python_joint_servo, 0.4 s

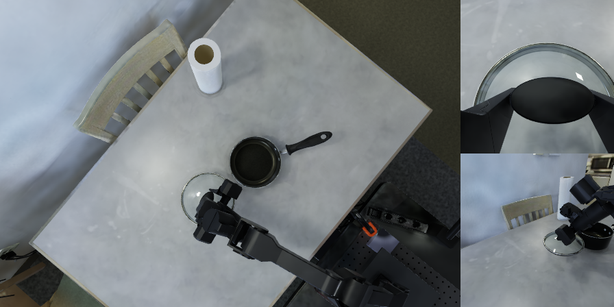R joints 13 141 124 -33 2 3, 615 134 105, 63 10 -77, 15 -99 0, 59. Camera 633 -2 1054, 2 -2 -100, -78 -63 0
arm.servo_j([0.225, 2.454, 2.160, -0.584, 0.040, 0.058])
arm.gripper.move(0.059)

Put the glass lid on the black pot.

arm.servo_j([0.095, 2.232, 1.945, -0.586, 0.027, 0.038])
arm.gripper.move(0.018)
